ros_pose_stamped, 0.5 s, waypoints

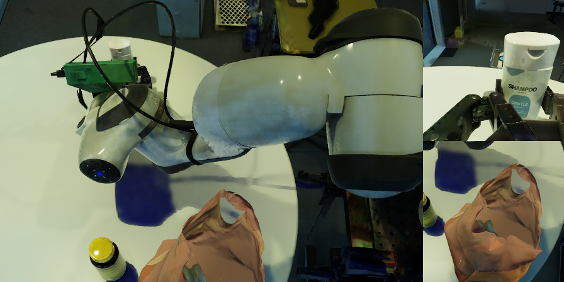R 719 -274 76, 9 -96 -27, -99 -10 2, 45. Camera 473 395 815, 4 -54 -84, -100 -7 0
pose: {position: {x: 0.7185, y: -0.2744, z: 0.0761}, orientation: {x: 0.594, y: -0.531, z: 0.444, w: 0.410}}
gripper: {position: 0.0447}

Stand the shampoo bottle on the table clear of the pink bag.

pose: {position: {x: 0.7202, y: -0.2795, z: 0.0478}, orientation: {x: 0.603, y: -0.530, z: 0.436, w: 0.406}}
gripper: {position: 0.0052}
